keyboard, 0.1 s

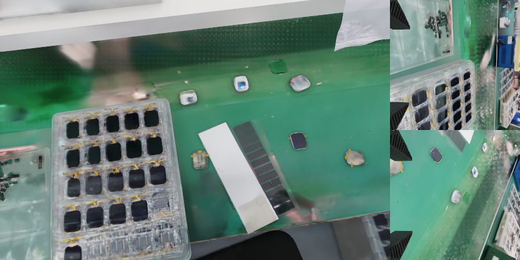R 463 619 253, -53 64 56, 68 -7 73, 105. L -365 614 -16, 12 59 80, 99 -10 -8, 108. Camera 753, 0 93 37, 100 0 0

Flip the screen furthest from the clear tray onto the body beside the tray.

R> a8 f13 s6 k2 q7 l3 x43 L> d24 r5 w8 k2 l7 x10
